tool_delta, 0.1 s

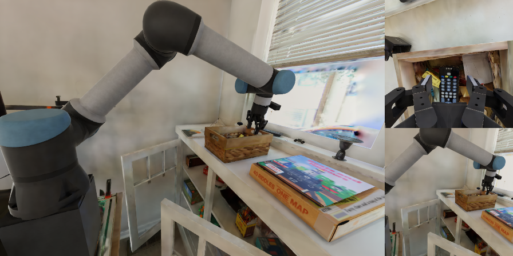R 350 180 697, 1 96 28, 23 27 -93, 54. Camera 303, 2 27 96, 100 -6 0

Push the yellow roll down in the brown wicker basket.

R502500529500500500499
